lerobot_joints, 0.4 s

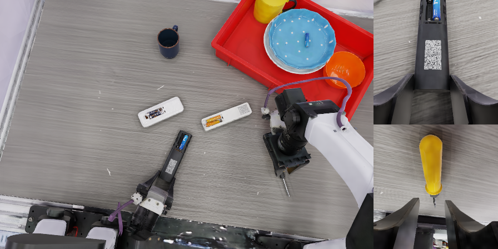R joints 14 106 63 -62 1 -6, 215 -259 36, -23 -8 -97, 35 -94 -1, 29. L joints -90 110 13 62 -70 -34, 151 59 17, 94 -28 -21, -29 -96 0, 40. Camera 145 1 756, 22 2 -98, 13 -99 0
{"right_j1.pos": 13.5, "right_j2.pos": 105.8, "right_j3.pos": 63.4, "right_j4.pos": -61.5, "right_j5.pos": 1.2, "right_j6.pos": -6.4, "right_grip.pos": 33, "left_j1.pos": -90.0, "left_j2.pos": 110.3, "left_j3.pos": 13.0, "left_j4.pos": 61.9, "left_j5.pos": -69.8, "left_j6.pos": -33.7, "left_grip.pos": 45}

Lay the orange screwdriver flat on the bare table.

{"right_j1.pos": 13.9, "right_j2.pos": 103.7, "right_j3.pos": 66.0, "right_j4.pos": -62.6, "right_j5.pos": 1.2, "right_j6.pos": -6.5, "right_grip.pos": 34, "left_j1.pos": -90.0, "left_j2.pos": 110.3, "left_j3.pos": 13.0, "left_j4.pos": 61.9, "left_j5.pos": -69.8, "left_j6.pos": -33.7, "left_grip.pos": 29}
